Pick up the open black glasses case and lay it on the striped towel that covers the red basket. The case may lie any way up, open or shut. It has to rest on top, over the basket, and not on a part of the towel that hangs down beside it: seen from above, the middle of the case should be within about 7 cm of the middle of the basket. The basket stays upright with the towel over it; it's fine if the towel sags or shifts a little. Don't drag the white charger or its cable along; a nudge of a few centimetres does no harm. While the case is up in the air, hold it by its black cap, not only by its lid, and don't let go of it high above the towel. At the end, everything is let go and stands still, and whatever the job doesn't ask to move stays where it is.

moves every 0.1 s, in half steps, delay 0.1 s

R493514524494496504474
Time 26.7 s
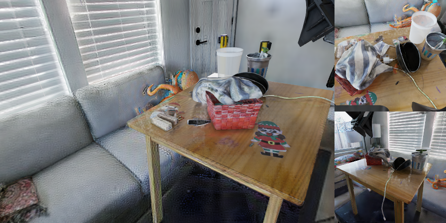C528 R590528383455566560580501560074

R487530551488492507474
R485534555488490507487
R478542563486486507509
R471540560487482511500
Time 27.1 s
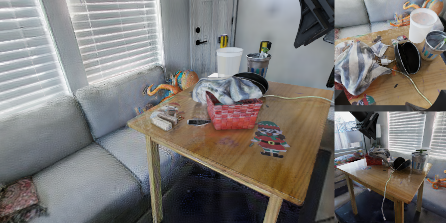C528 R590532389454569556580505560050

R469532560489482513500
R470538566489482513500
R468542566487482513500
R470538562489482513500
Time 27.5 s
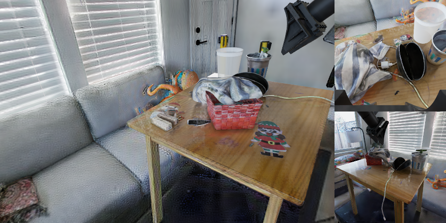C528 R587538399448570548576513563049

R472542562489482513500
R469546560487482513500
R469542558489484513500
R469548556487484513500
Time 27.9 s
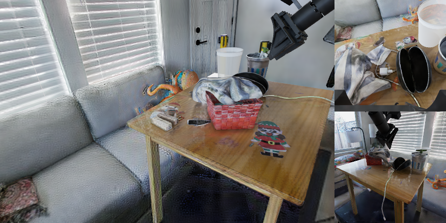C528 R583545410441570540572522566049

R473548548487486511500
R475544544489486511500
R478540533488488509500
R481536523488488509500
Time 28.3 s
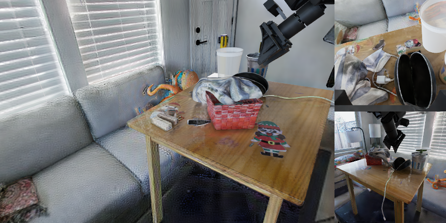C528 R579551419436569533567529568049

R483532517490490507500
R487532511490490507500
R490532505488492505500
R492530504488494505500
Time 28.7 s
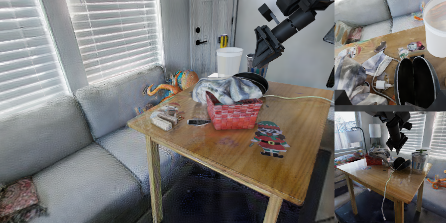C528 R576554422433568529563533570049

R494530506488494503500
R494532504488494503500
R496532502488494503500
R500532496488496501500
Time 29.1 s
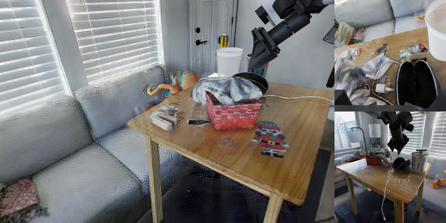C528 R574556424430567527561535571049

R504528494490496499500
R506524494490498499500
R506522494492498498500
R506522494492498498500
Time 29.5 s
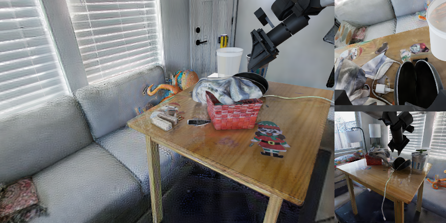C528 R573557424430567526560536571049

R506524494490498499500
R506522494492498498500
R504518496494498498500
R502508496
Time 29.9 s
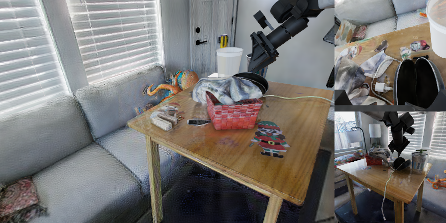C528 R574559424430568523560538571049

hold
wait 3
R484522509
R473540516
R471544518
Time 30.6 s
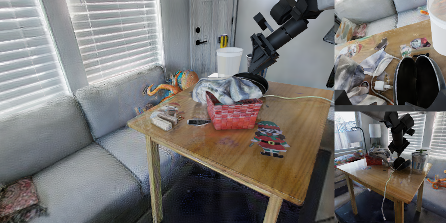C528 R574561424430568522560538570049

R467544518502502502500
R463532516
R463524518506504504500
R467524518504504502500
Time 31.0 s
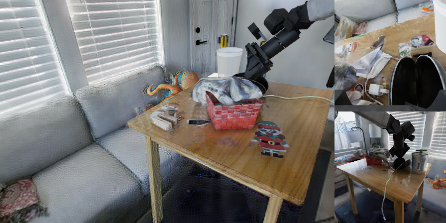C528 R571568426430568520559539571049

R475526515
R481518515502506500500
R483512515504506500500
R481508517504506500500
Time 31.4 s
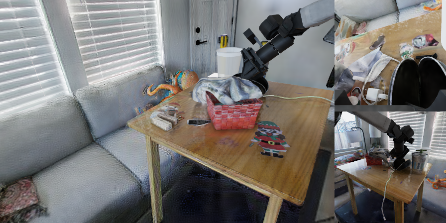C528 R568572426429568520558540571049

R479510517506506500500
R479514517504506500500
R483514513504506500500
R487510513504506500500
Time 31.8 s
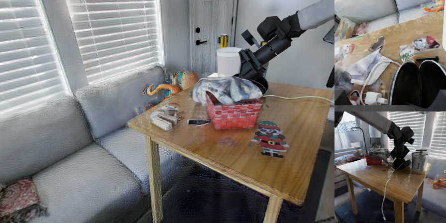C528 R566573427429568520558540571049

R491504513504506498500
R491502511504506498500
R492504508
R492504508
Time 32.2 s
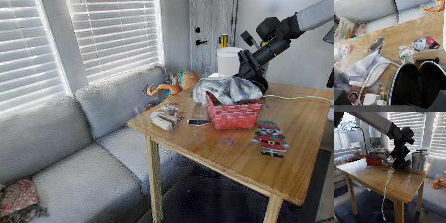C528 R566574428429567521559539571049

R492504506
R496502504500502500460
R500502504500502500460
R500500502500500500465
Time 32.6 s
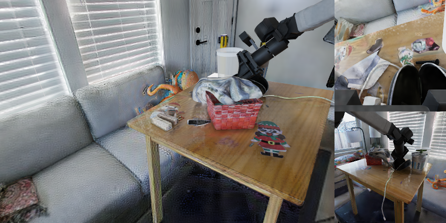C528 R565574428430568523560539570024

R502498502500500500486
R504504496498500500492
R504504496498500500492
R502504496498500500492
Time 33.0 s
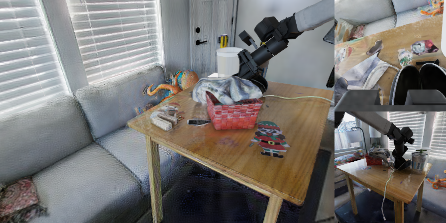C528 R564573429430567524560538570008

R502504496
R502504496
R502504496
R502504496
R502504494
R502504496
R502504494
R502502494
R502502494
R502502494
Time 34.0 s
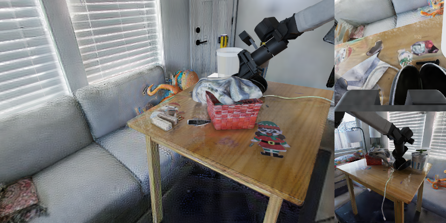C528 R564574429429567524560538571008

R502502494
R502502494
R502502494
R502502494
R502502494
R502502494
R502502494
R502502496
R502502496
R502502496
R502502496
R502502496
R502502496
R502502496
R502502496
R502474496
R500446494
R493400490498502498492
R485356491504506500492
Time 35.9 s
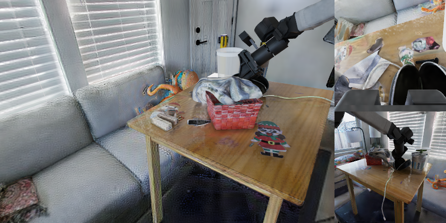C528 R565573427431569521561540568008

R469322488512508503492
R468342502522506507492
R460334496527508508492
R471374512527508508492
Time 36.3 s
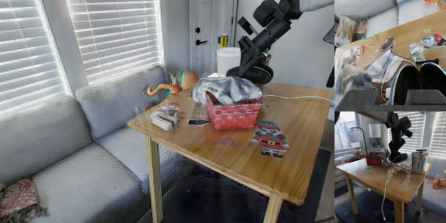C528 R563559420433573517563543564008

R481406523525508509492
R488430533527506508492
R490438537527504508492
R486436539529502510492
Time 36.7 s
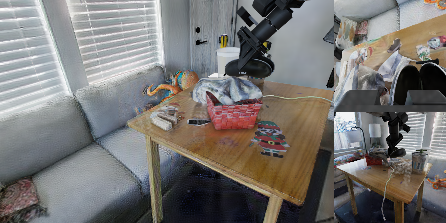C528 R561553417435574517565543563008

R486434541529502510492
R486436539529502510492
R486442535527500510492
R489458525521500509492
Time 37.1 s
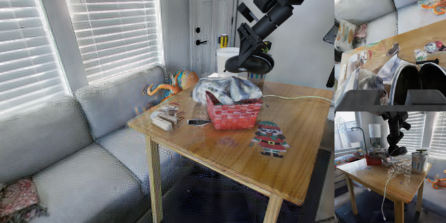C528 R561549420434572522565541564008

R491480519512498505492
R495500510
R498512504
R498518500
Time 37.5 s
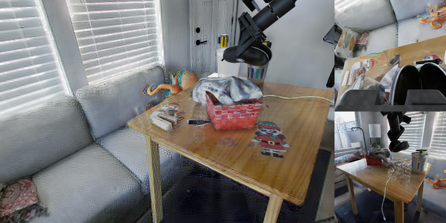C528 R559543422431567528564538567008

R500520498
R500518500
R500518500
R500518498
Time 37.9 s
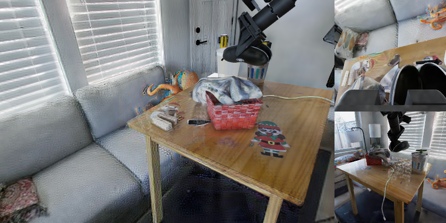C528 R559543422431567528564537568008

R500516498
R500514498
R500510498
R500504498
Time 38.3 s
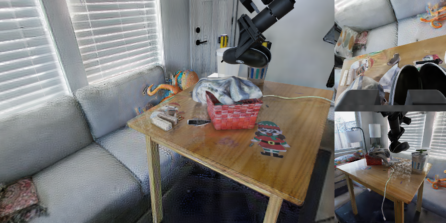C528 R559545423432568527564538567008

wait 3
R487474477498504500492
R471448458498508502492
R460434440500512502492
R454418427502512502492
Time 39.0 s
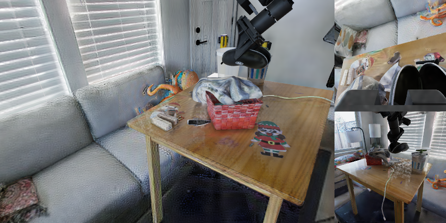C528 R557545420433569526565538566008

R462412432504514504492
R470420434504516504492
R472438436500520502492
R479456443498520500492
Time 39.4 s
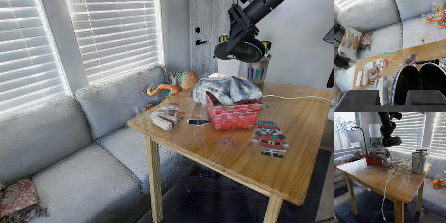C528 R548536409432568528565537566008

R474468439498520500492
R468474430498518500492
R472474436500518502492
R466474438502518506492
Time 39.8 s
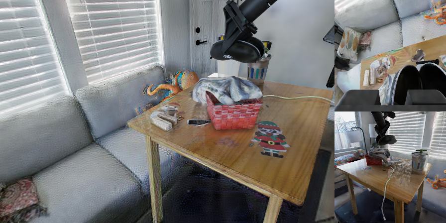C528 R541534399436570530569537562008

R464476440504520508492
R469478450504520508492
R472488460505518510492
R478496471505518510492
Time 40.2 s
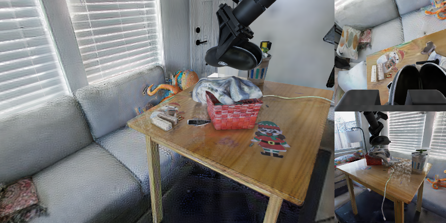C528 R535536387438572532572536560008

R485500481507518510492
R492490492507516510492
R494484500507512512492
R496480502507510514492
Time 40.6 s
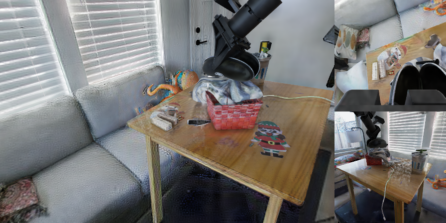C528 R532542383440573534575535556008

R498484500507508512492
R498486498507506510492
R498484498507506510492
R500486498504506508492
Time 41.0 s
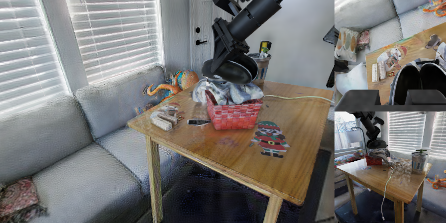C528 R531544383439571535575536556008

R502490498504506508492
R504494498502506508492
R504494498502506506492
R504492498502504506492
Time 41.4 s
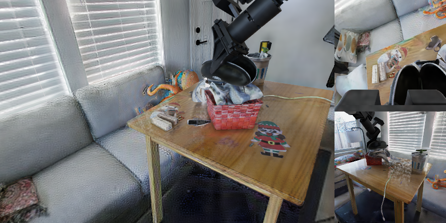C528 R531544383438570537574537556008

R506490498500504504492
R506492496
R506490496
R506490496
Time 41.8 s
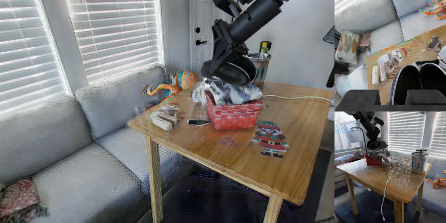C528 R531544383438569537574537556008

R506492496
R506492496
R504494498
R502494498
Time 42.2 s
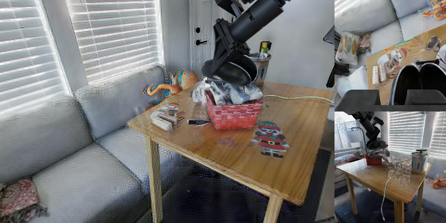C528 R531544383438568538575538555008

R502496498
R502496498
hold
hold
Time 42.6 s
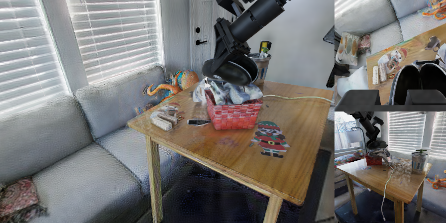C528 R531543383438568538575538554008

hold
hold
hold
R500500500500500500533
R500500500500500500533
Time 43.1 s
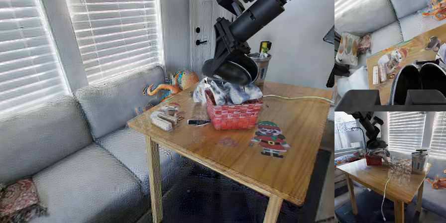C528 R531543383438568538575538555009

R500500500500500500529
R500502500500500500508
hold
hold
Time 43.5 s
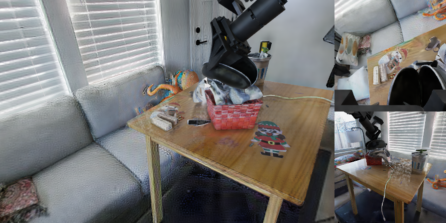C528 R531543383437568538575538555040

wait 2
R514488491
R527472484
R547448473
R558428467
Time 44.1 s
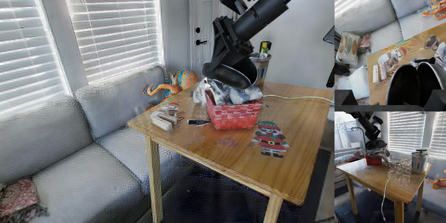C528 R534541381438568538575538555040

R562418464
R564422464
R545458475496500494500
R525484486496500492500
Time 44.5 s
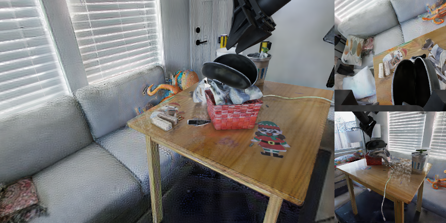C528 R542527375436565539574539555040

R510500495498500494500
R504506500498500494500
R502502504
R500500506
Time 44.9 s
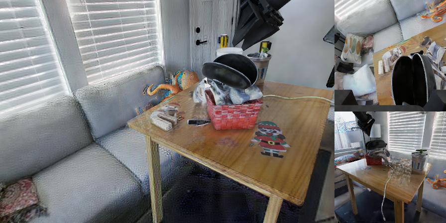C528 R544526374437567539574538555040

R498500506
R496500506
R496506506
R498510504
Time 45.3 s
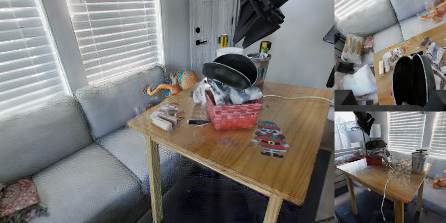C528 R544525374437567539574538555040

R498510502
R498506502
hold
hold
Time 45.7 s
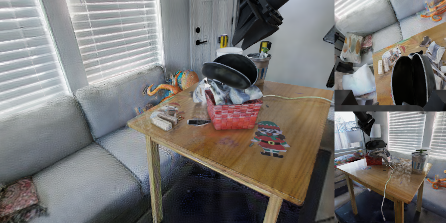C528 R544526374437568538575538555040

hold
hold
hold
hold
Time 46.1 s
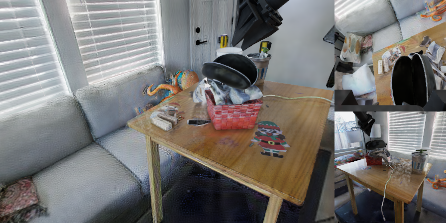C528 R544526374437568538575538555040

hold
hold
hold
hold
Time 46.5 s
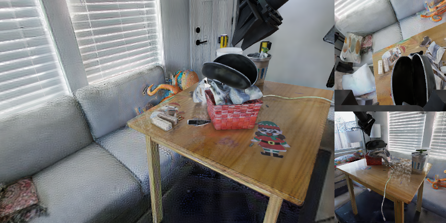C528 R544526374437568538575538555040

hold
hold
hold
hold
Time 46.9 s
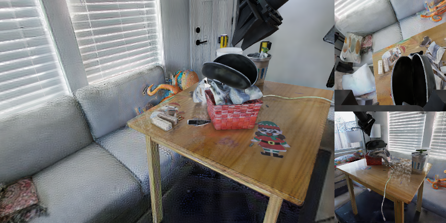C528 R544526374437568538575538555040

done
